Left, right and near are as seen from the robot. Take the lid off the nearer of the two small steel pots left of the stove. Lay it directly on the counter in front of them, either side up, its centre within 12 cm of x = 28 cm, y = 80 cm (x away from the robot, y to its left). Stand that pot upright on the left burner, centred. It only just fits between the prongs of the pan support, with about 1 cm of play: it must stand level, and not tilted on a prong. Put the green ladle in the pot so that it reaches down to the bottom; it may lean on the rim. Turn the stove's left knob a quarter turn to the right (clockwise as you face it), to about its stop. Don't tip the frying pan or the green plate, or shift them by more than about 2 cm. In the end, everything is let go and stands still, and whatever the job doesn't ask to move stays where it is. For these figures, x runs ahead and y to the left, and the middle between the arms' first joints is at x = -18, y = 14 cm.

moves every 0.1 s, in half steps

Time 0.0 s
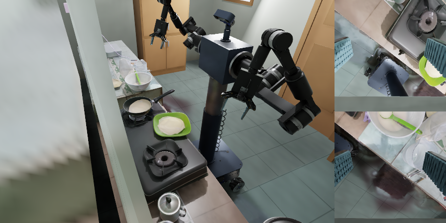C536 R481635655472595488415481549086 L574637426475596491414482547086

L491500496
L468504483
L434512465502498501500
L405524447
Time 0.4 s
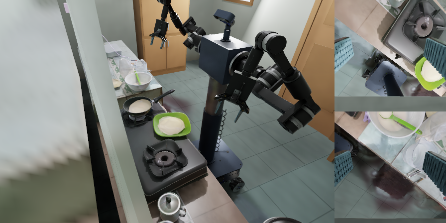C536 R481635654472595488415481549086 L563638421474596491414481547086

L381540431
L364564420497498501500
L355592411494500500500
L357622406493502497500
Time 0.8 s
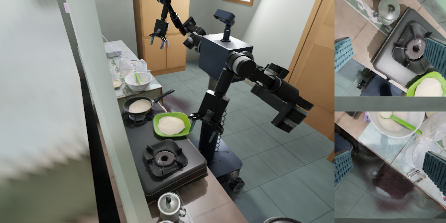C536 R481635654472595488415481549086 L536651406473596489414481547086

L366650405489502496500
L382670412485504494500
L406680423484508491500
L427680436486508492500
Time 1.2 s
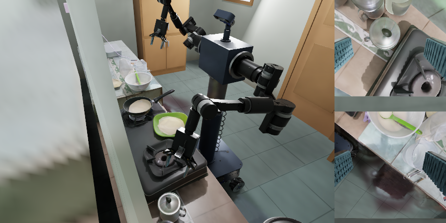C536 R481635654472595488415481549086 L508690385476595479416490553086

L450672452487508490500
L472646467489510491500
L487612480491508494500
L496566488495504496500
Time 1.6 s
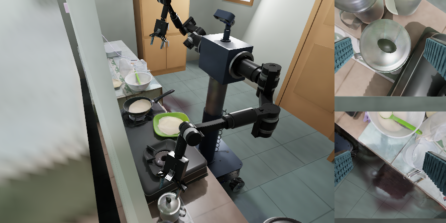C536 R481635654472595488415481549086 L502718379479594474419498559086

L502524494
L501504496
L503500497
L504500495
L505500493
L504498495
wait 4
L503510499500500500495
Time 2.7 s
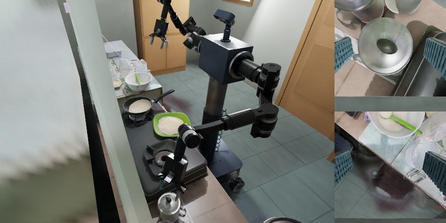C536 R481635654472595488415481549086 L501720379479594474419499559086

L503520497500500500495
L503524497500500500495
L501522498500500500493
L500520500500500500493
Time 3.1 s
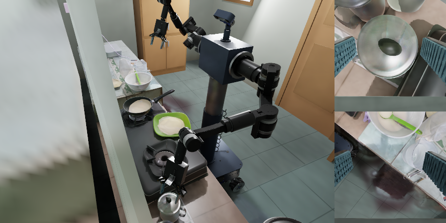C536 R481635654472595488415481549086 L502725378479594473419499559077

L500520500500500500493
L500518500500500500493
L500514500500500500493
L500506500500500500493
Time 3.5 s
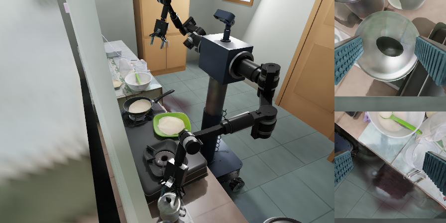C536 R481635654472595488415481549086 L502728378479594473419499559066

L500502500500500500493
L500500500500500500493
L500498500500500500493
L500500500500500500493
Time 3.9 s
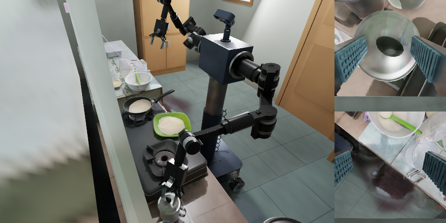C536 R481635654472595488415481549086 L502728378479594473419499559057

L500500500500500500493
L500500500500500500493
L500500500500500500493
L500500500500500500495
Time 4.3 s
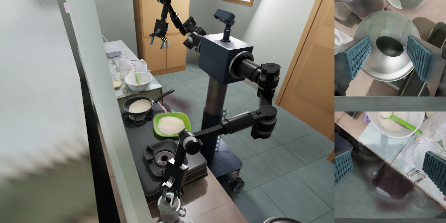C536 R481635654472595488415481549086 L502728378479594473419499559049

L500500500500500500493
L500500500500500500493
L501500498500500500495
L500500500500500500493
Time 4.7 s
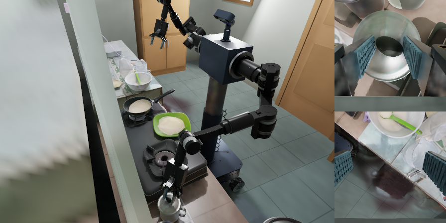C536 R481635654472595488415481549086 L502728378479594473419499559038

L500500500500500500493
L500500500500500500495
L500500500500500500493
L500500500500500500495
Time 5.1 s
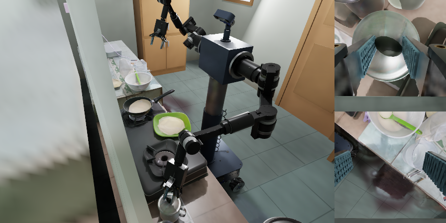C536 R481635654472595488415481549086 L502728378479594473419499559035

L500500500500500500495
L500488500500500500507
L500476500
L500472500
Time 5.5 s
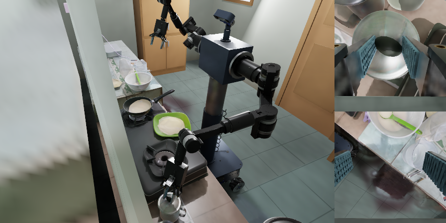C536 R481635654472595488415481549086 L502725378480594473419499559035

L500472500
L500476500
L500488500
hold
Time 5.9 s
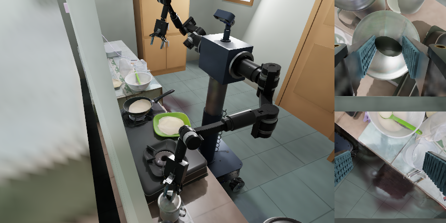C536 R481635654472595488415481549086 L502722378480594473419499559035

hold
hold
L512502496500498500500
L542506487500488500500
L582512479500478500500
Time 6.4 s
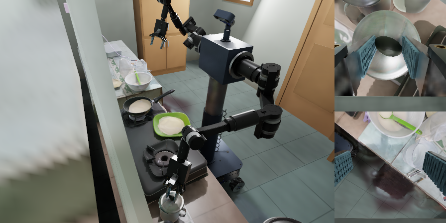C536 R481635654472595488415481549086 L506722377480594473417499556035

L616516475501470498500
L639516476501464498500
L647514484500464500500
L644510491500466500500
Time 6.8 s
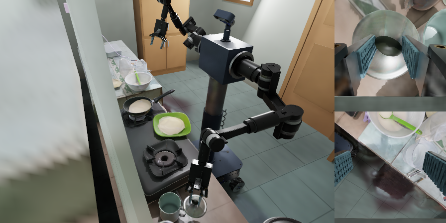C536 R481635654472595488415481549086 L537725373489594469405498530034

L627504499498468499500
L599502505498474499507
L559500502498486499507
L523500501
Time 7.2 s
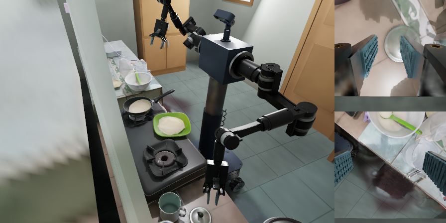C536 R481635654472595488415481549086 L554726373494594467401499514030

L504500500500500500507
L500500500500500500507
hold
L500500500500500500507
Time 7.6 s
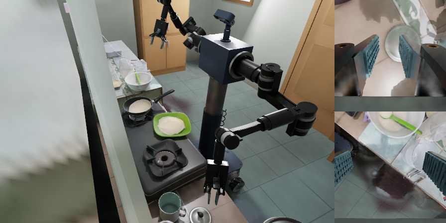C536 R481635654472595488415481549086 L555726373494594466401499515027

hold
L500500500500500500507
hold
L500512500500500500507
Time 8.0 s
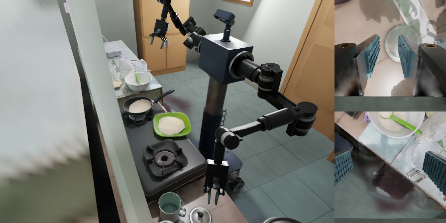C536 R481635654472595488415481549086 L555726373494594467401499515025

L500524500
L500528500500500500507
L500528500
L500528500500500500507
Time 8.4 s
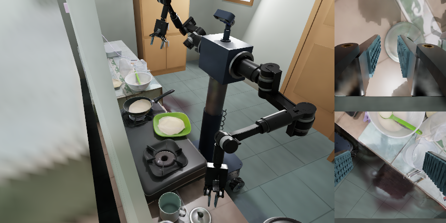C536 R481635654472595488415481549086 L555732373494594467401499514022

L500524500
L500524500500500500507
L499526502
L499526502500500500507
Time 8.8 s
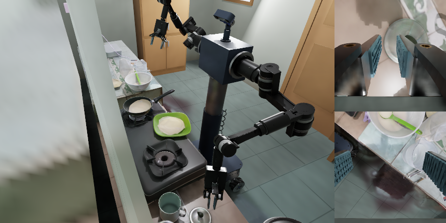C536 R481635654472595488415481549086 L555737374494594467401499514020

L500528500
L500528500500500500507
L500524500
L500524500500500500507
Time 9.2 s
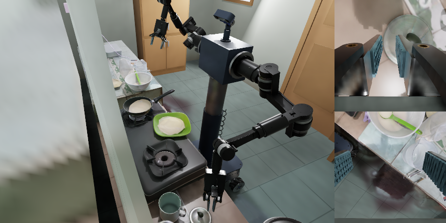C536 R481635654472595488415481549086 L555743373494594467401499514018

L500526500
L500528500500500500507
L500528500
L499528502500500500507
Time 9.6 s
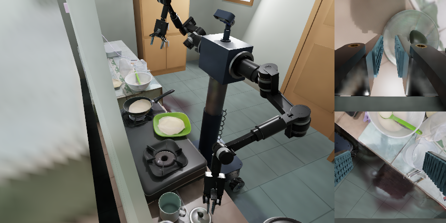C536 R481635654472595488415481549086 L555749373494594467401499514015

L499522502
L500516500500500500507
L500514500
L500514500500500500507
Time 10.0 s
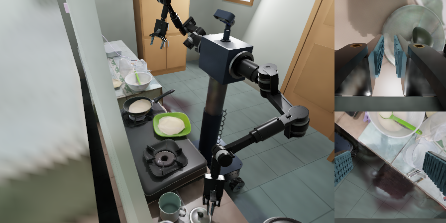C536 R481635654472595488415481549086 L555753373494594467401499514013

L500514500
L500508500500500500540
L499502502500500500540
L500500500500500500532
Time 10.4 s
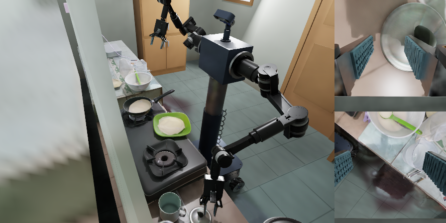C536 R481635654472595488415481549086 L555754373494594466401499514042

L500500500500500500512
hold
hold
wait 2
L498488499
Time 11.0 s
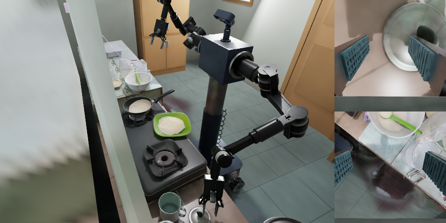C536 R481635654472595488415481549086 L555754373494594466401499514052

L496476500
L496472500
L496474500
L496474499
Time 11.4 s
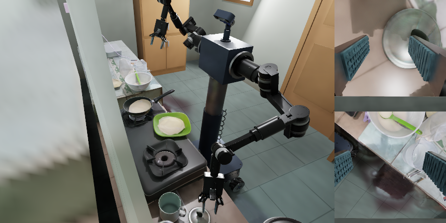C536 R481635654472595488415481549086 L554748374494594466401499514052

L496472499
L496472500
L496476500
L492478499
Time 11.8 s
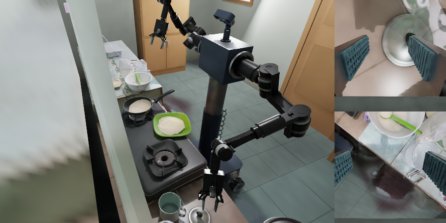C536 R481635654472595488415481549086 L553743374494594466401499514052

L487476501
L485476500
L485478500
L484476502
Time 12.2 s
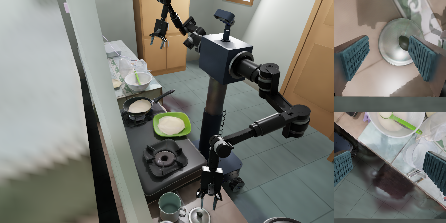C536 R481635654472595488415481549086 L550738374495594466401499514052

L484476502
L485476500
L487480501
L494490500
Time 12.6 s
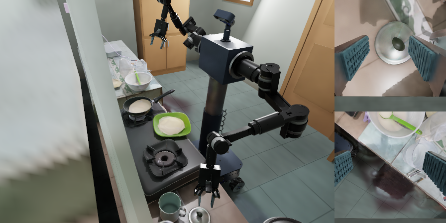C536 R481635654472595488415481549086 L547733374494594466401499514052

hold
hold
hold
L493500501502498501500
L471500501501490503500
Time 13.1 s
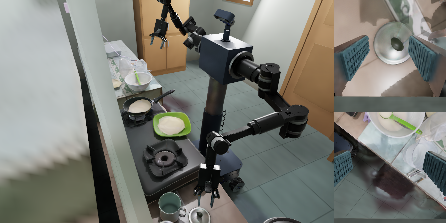C536 R481635654472595488415481549086 L546733374495594467401499512052

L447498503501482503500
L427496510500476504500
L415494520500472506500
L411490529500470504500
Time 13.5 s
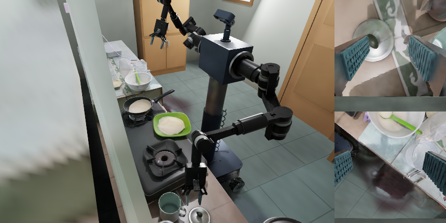C536 R481635654472595488415481549086 L533733375497594466400495494052

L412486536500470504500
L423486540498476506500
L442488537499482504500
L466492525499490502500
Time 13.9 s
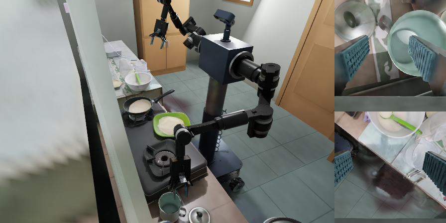C536 R481635654472595488415481549086 L516730384501594466404492474052

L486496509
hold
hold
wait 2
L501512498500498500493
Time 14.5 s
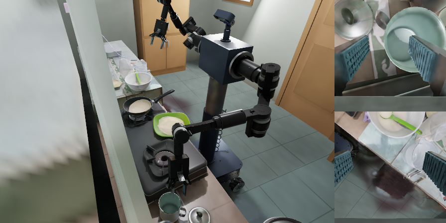C536 R481635654472595488415481549086 L515729384501594465404491473052

L501524496501498498493
L502528494501500498494
L500526496
L501518496
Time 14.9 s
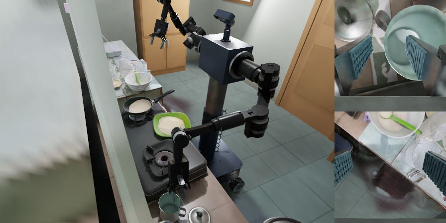C536 R481635654472595488415481549086 L515734383502594466404492472045

L501518498500500500493
L501520498500500500493
L501520498500500500494
L501518498
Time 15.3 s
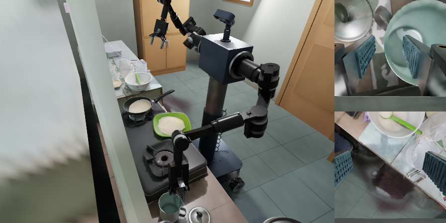C536 R481635654472595488415481549086 L516738382502594466404492472037

L501518498
L501516498
L501512498
L500506500500500500492
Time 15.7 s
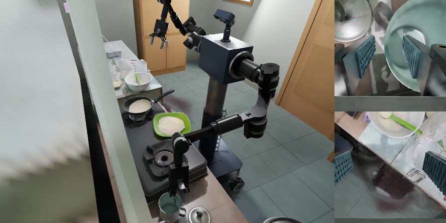C536 R481635654472595488415481549086 L516741382502594466404492472036

L500500500500500500492
L500500500500500500484
L500500500500500500484
L500500500500500500484
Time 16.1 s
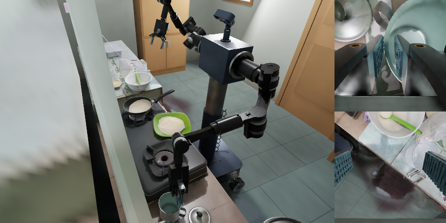C536 R481635654472595488415481549086 L516741382502594466404492472012

L500500500500500500490
L500500500500500500493
L500500500500500500494
L500500500500500500495
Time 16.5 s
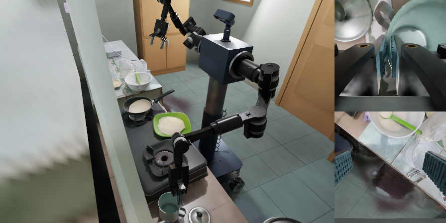C536 R481635654472595488415481549086 L516741382502594466404492472006

L500500500500500500495
L498488499
L500476500
L500472500
L501472498
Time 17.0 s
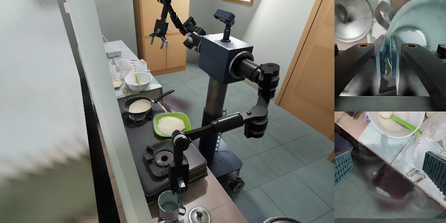C536 R481635654472595488415481549086 L516737382502594466404492472006

L500482500
L500494500
hold
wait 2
L497470503
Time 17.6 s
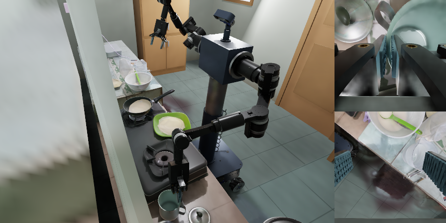C536 R481635654472595488415481549086 L516734382502594465404492472006

L493396508
L493320517
L507286525
L524304525
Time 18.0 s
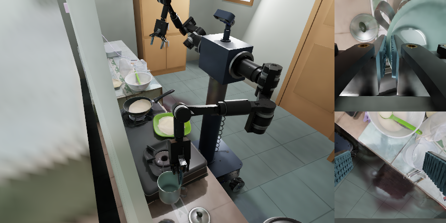C536 R481635654472595488415481549086 L517697386502594465404492472006

L526372517
L510450506
L502492501
hold
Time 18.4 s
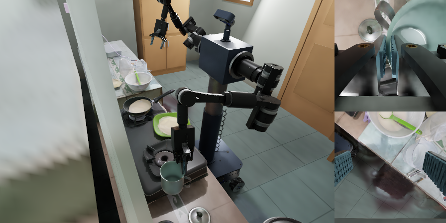C536 R481635654472595488415481549086 L519686388502594465404492472006

hold
hold
hold
L491500518500510500494
L467498566500536500494
